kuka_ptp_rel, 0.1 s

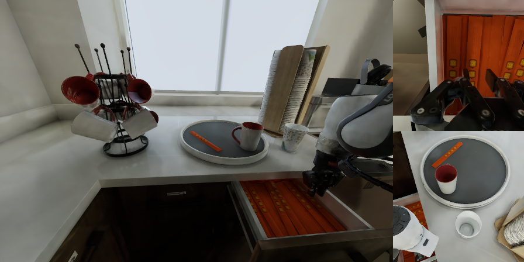R joints -1 1 -12 -168 7 165 9, 294 -71 -54, -8 4 -100, 48 88 0, 31. Camera 268 490 336, 74 -52 -42, -56 -83 3

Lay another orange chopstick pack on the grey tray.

PTP_REL {A1 -0.12, A2 1.99, A3 1.94, A4 -1.21, A5 1.83, A6 4.39, A7 0.31}
